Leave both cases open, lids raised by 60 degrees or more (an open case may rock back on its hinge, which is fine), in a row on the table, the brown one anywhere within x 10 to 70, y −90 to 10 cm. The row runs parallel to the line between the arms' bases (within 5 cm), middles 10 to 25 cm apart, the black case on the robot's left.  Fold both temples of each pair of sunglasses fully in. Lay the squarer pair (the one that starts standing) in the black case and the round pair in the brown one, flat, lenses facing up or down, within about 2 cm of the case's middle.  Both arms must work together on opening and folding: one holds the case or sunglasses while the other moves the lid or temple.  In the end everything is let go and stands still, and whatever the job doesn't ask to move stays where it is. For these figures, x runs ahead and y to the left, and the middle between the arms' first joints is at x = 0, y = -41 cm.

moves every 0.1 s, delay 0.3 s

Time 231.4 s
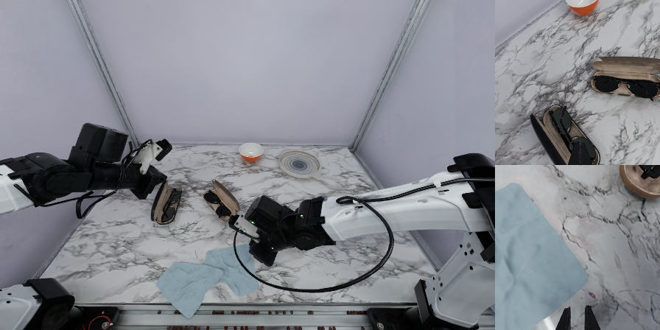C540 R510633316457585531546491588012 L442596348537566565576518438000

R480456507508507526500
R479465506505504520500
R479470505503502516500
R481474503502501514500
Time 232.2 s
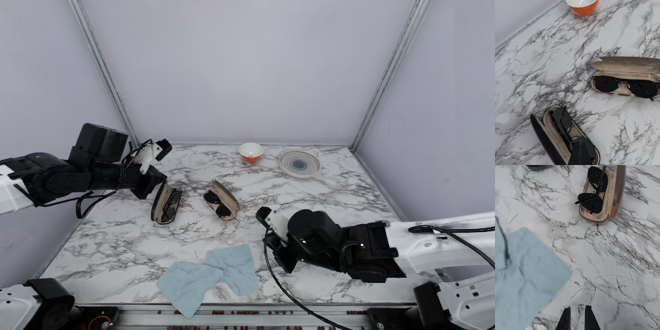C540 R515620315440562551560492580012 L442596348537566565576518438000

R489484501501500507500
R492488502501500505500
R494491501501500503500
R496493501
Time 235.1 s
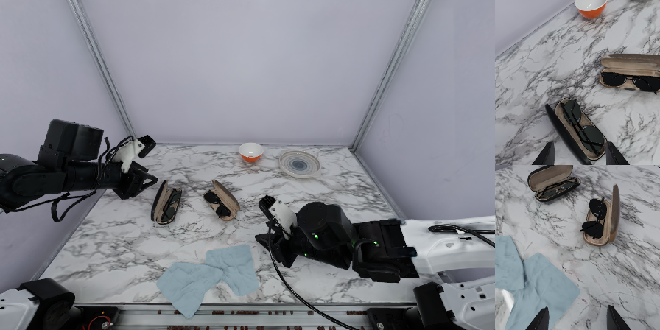C540 R513609314433552553561498579049 L435591345537563568577520440045

R507510495499499497511 L493507491497502500512
R508511495499499496511 L493507492498501500512
R509512495499499496507 L494507491498501500508
R508512496499500496500 L495507492
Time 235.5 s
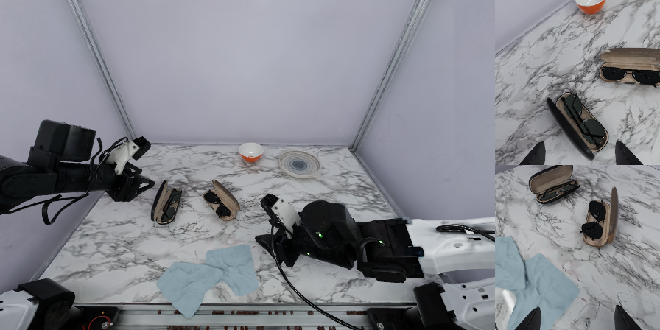C540 R514608314433552553561499579061 L432591343536564567577520440060

R507513496499500497500 L497508494497501500500
R506514496499500496500 L499509496497502500500
R506514497499500496500 L500509497497502500500
R506514497499500497500 L500509498497502500500
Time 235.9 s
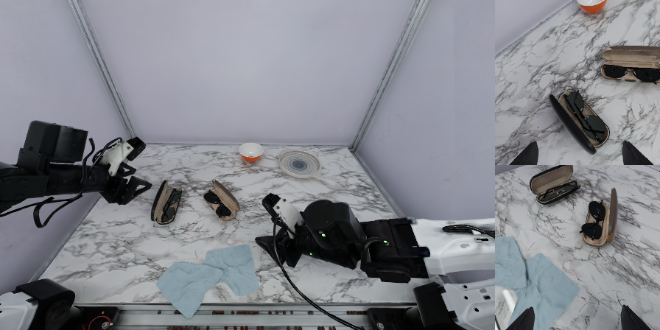C540 R514607313433552553561498579069 L430590341536564568577520440069

R505512498499500497500 L500509498497501500500
R503508498 L500508498
L501507498
L501504499
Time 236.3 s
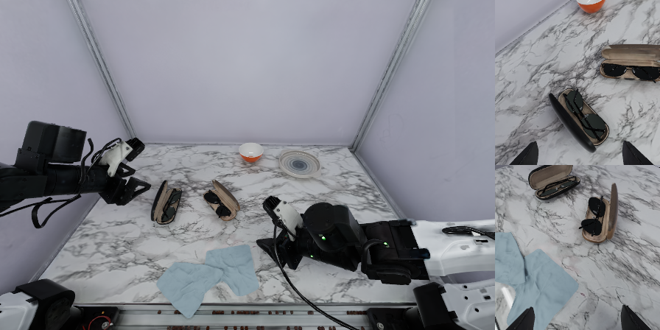C540 R516609313434554553561497579069 L430591341537564567577520439069

hold
hold
hold
hold
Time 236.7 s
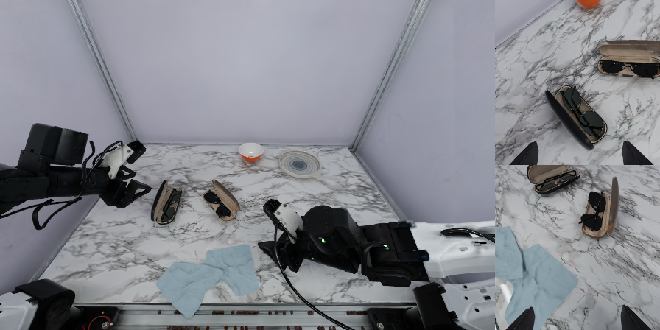C540 R516610312434555552561497579069 L430592340537566566577518438069

hold
hold
hold
hold
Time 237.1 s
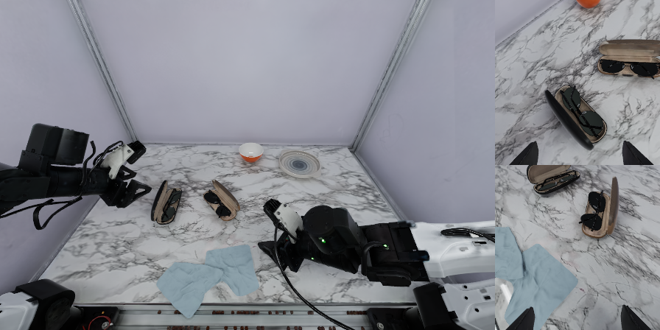C540 R516610312435555552561497579069 L430593340537566565577518438069

hold
hold
hold
hold
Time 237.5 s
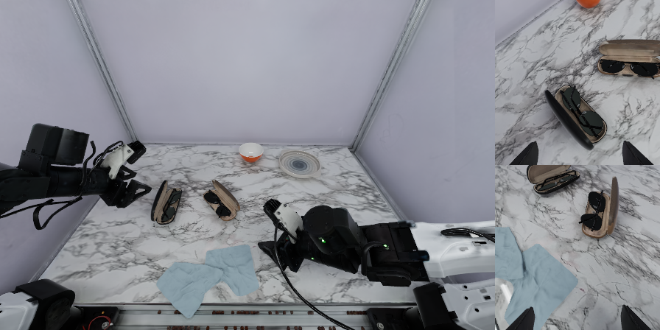C540 R516610312435555552561497579069 L430593340537566565577518438069

hold
hold
hold
hold
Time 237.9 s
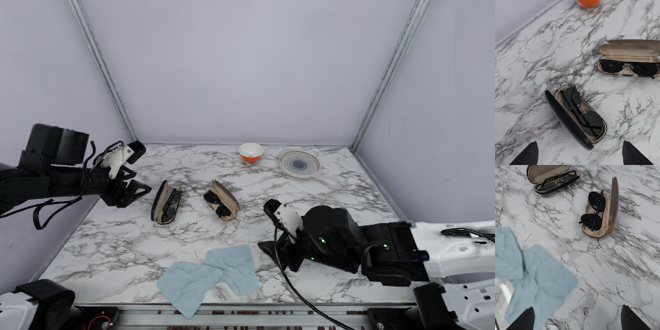C540 R516610312435555552561497579069 L430593340537566565577518438069

done
